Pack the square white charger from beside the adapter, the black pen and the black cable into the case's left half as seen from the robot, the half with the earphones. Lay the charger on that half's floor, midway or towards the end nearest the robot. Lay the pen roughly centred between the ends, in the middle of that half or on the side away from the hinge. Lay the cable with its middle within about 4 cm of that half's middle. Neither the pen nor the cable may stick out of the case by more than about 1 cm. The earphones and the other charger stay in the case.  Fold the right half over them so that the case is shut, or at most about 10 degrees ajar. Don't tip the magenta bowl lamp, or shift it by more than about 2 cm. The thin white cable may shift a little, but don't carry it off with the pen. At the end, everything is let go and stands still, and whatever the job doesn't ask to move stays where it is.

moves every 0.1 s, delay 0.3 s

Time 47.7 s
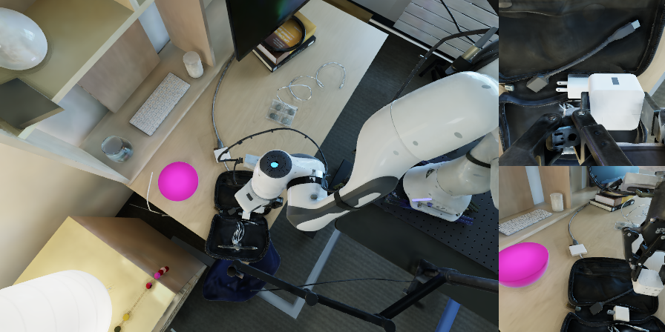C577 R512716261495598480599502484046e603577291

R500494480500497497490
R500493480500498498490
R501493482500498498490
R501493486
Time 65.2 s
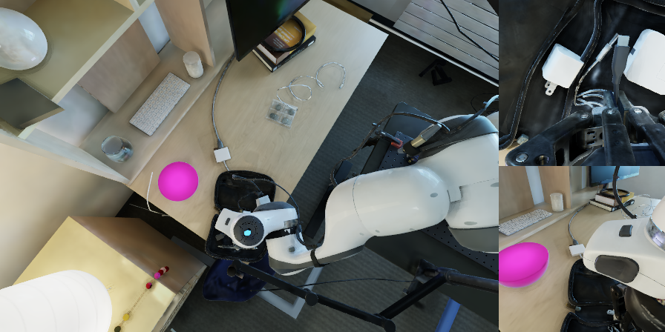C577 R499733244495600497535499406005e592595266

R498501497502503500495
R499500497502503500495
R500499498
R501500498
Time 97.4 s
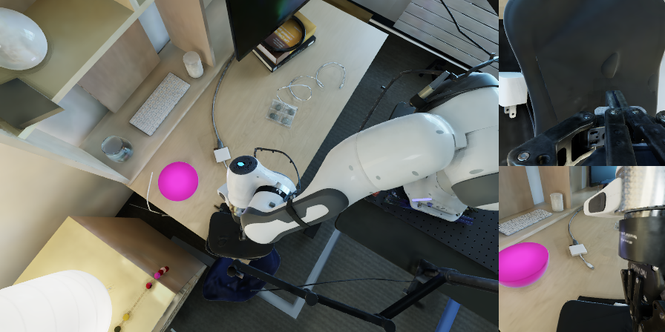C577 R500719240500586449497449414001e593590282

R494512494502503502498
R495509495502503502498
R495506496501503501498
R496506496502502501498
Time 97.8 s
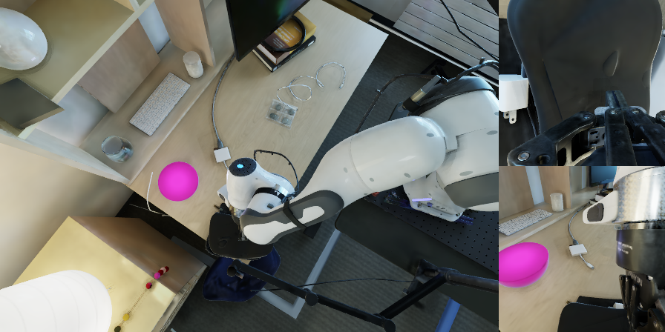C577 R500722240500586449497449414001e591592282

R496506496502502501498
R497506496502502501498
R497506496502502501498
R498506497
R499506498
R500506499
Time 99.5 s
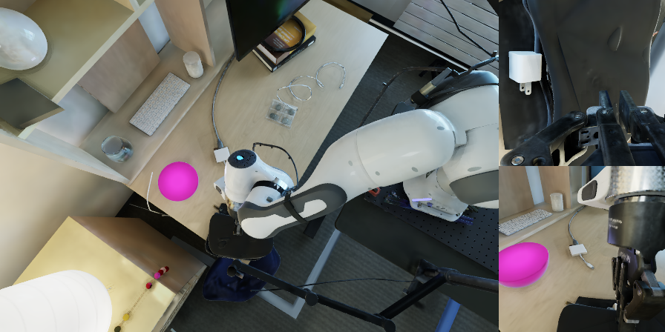C577 R495714249494587451495451413017e594588284

R523472540504497497521
R522475535503497497515
R521472537503497498524
R521472537503497498518
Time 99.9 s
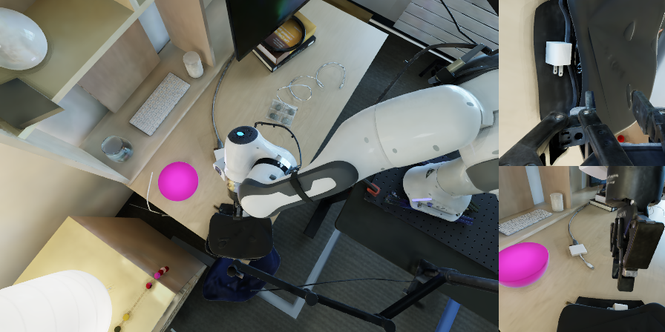C577 R496707260495588453494453412046e598583287

R521473535503497498515
R520478526503496498506
R520480523502496498517
R520482520502496498517
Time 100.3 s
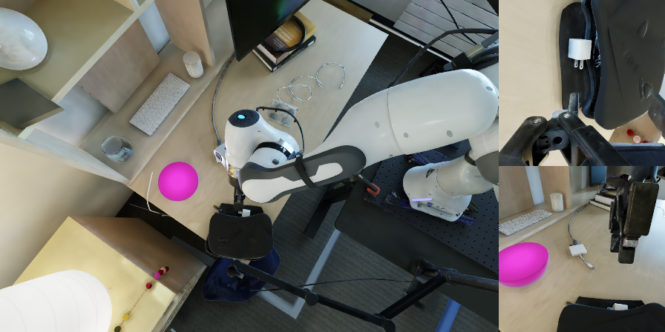C577 R496702269495589455493454411067e600580289

R520483520502496498516
R519483520502496498507
R519484518502496498500
R519485516502496498500
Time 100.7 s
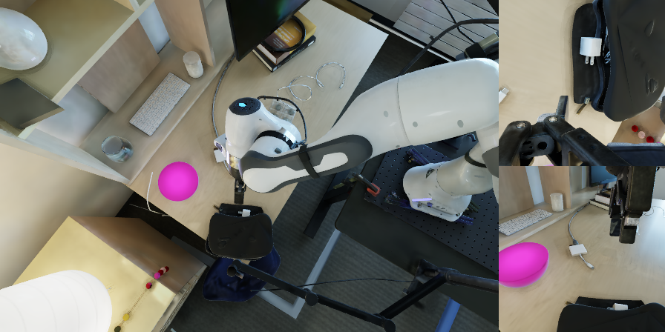C577 R497698275495590456493456411088e602578290

R518485515501497498500
R518485515501497498500
R518486515501496498500
R518487513501496498500
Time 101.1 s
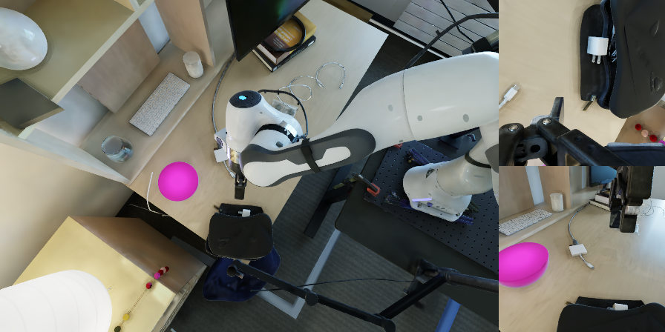C577 R497697278495590457493457410087e603577291

R517488510501496498500
R517489508501496498500
R517489507501496498500
R516490507501497498500
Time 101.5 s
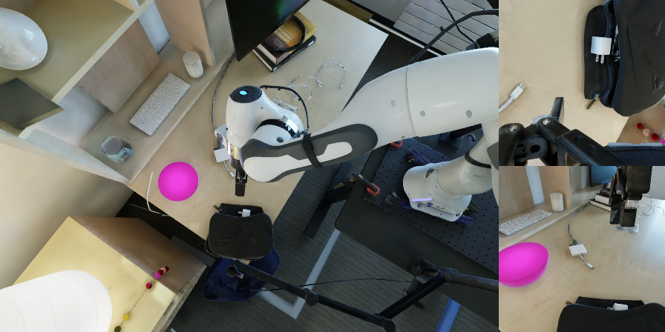C577 R498696280495590457493457410087e603577292

R516490507501497498500
R514490506
R511493504
R507496502
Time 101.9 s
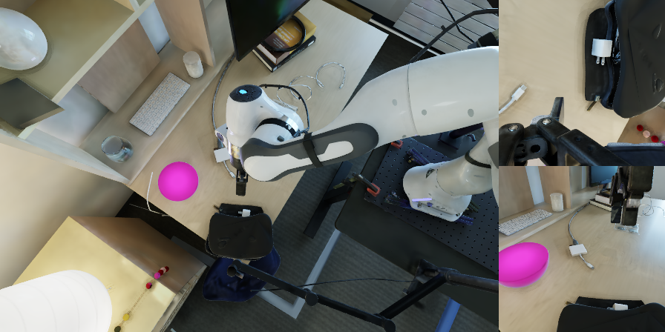C577 R499695281497590457494457410087e604576292

R503500500
R500502499
R498503499
R497502499
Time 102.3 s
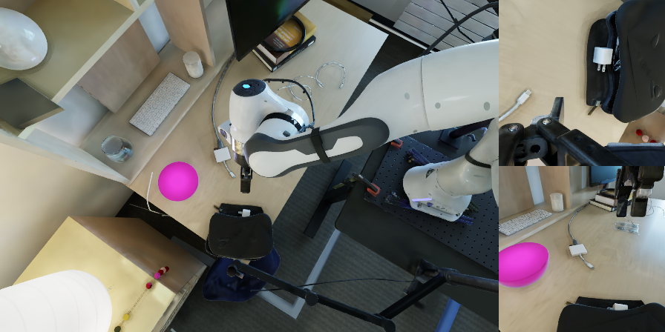C577 R502692282498591458495458409087e606574292

R497502499
R496502499
R496502499
R496502499
R496502499
R496502499
R496501500
R496501500
R496501500
R497500500
hold
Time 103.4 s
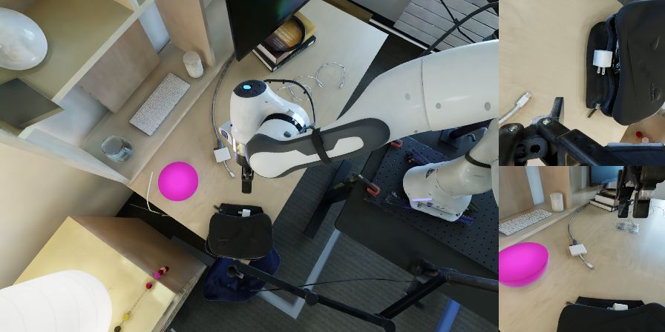C577 R503693282498591458495458410087e606574292

hold
hold
hold
hold
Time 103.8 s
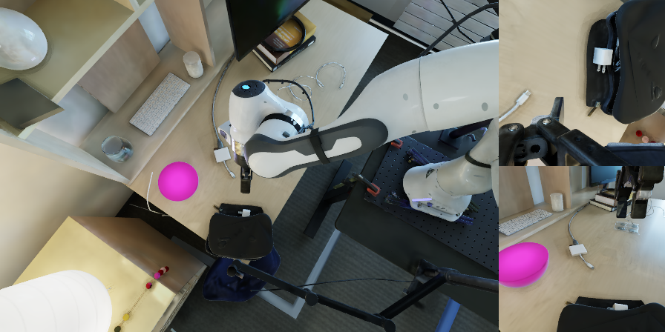C577 R502693282498591458495458410087e606575292

hold
hold
hold
hold
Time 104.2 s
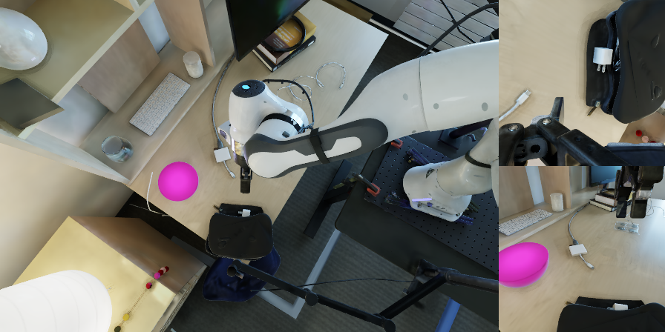C577 R502693282498591458495458410087e606575292

hold
hold
hold
hold
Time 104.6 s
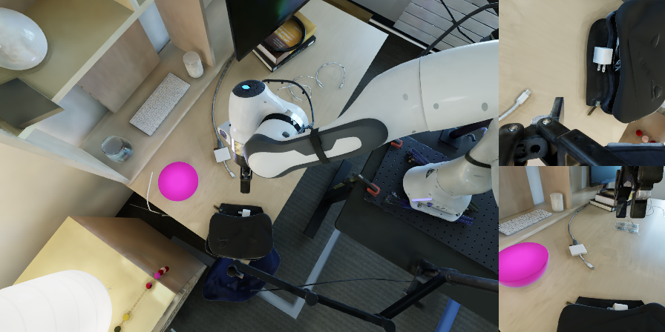C577 R502693282498591458495458410087e606575292

hold
hold
hold
hold
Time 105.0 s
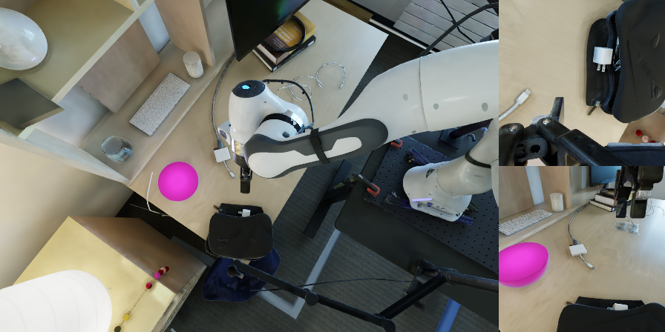C577 R502693282498591458495458409087e606575292

done
